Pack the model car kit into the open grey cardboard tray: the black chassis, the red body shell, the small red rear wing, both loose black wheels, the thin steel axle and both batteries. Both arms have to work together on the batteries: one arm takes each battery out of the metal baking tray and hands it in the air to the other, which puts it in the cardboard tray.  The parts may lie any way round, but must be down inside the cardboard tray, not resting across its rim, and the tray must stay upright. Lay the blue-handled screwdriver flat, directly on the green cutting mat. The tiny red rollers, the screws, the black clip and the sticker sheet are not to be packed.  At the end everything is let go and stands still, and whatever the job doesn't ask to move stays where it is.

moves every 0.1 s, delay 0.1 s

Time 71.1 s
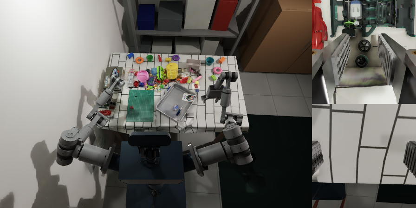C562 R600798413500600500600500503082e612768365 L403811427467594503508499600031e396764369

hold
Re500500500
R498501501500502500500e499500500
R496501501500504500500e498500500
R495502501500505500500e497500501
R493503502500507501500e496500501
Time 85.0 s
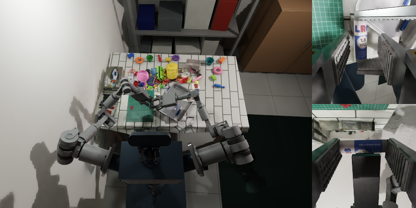C562 R487790405410543499501499400049e597782348 L489790405543590501590457500031e410762369

Re504498503 L500501500500500500495e492497504
Re504498503 L500500500500500500490e492496505
L498500502500500501490
L500500500500500500490
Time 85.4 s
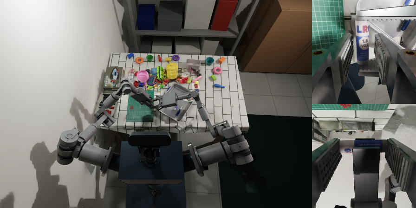C562 R487790405410543499501500400049e598782348 L489791405543590501590457500021e409762370

L500500500500500500491
L499500500500500500493
L500500500500500500494
L500500500500500500495
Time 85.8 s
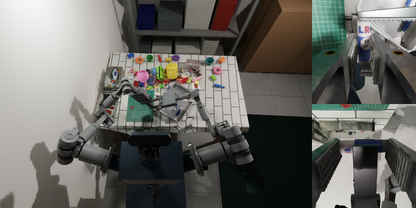C562 R487790405410543499501500400049e598782348 L488791405542591501591458501013e409761370

L500500500500500500495
R500500500500500500519 L500500500500500500505
R500500500500500500519
R500500500500500500515
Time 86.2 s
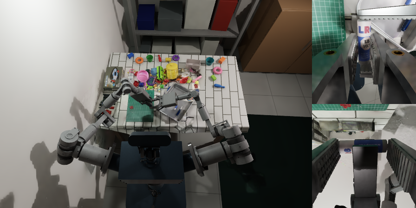C562 R487790405410543499501499400057e598781348 L489791405542591501591458501013e409761370

R500500500500500500505
hold
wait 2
R503497500 L498495500
R506494500 L495490500
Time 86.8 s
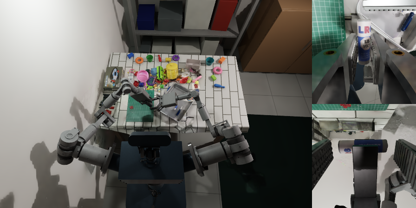C562 R487790405410543499501500400066e598781348 L489791405542591501591458500013e408761371

R507493500 L494487500
R507493501 L494487501e488488511
R505495501 L497491501e486488511
R502498500 L497497502
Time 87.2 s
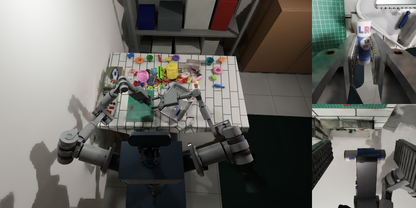C562 R490787405410543499501500400066e600781349 L486786404543590500590457500013e406758373

hold
hold
hold
L497500504e500500500
L491501515503499501500e500501499
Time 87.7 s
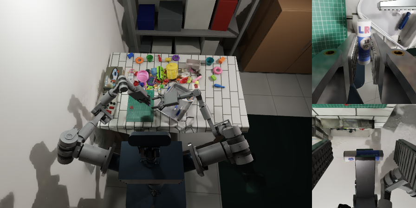C562 R490787405410543499501500400066e600781349 L486785405543590501590457500013e404757374

L481502529506498502500e499502498
L470505539506498503500e498503498
L460508544506498505500e499504498
L450512545506498507500e499505497
